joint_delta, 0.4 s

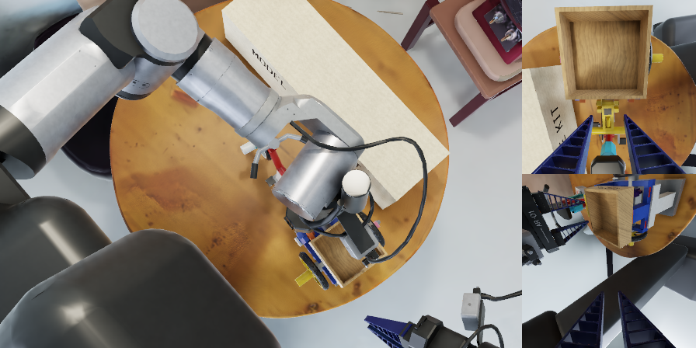R joints -61 -66 97 -70 18 -66 63, 250 -192 276, -23 78 -58, -14 -61 -78, 21. L joints -71 27 -85 -83 68 61 108, 317 -16 201, -2 -18 -98, -99 10 0, 41. Camera 166 -33 1312, 11 12 -99, 74 -67 0

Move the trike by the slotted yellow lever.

R500500500500500500500501 L500489497520504503508501
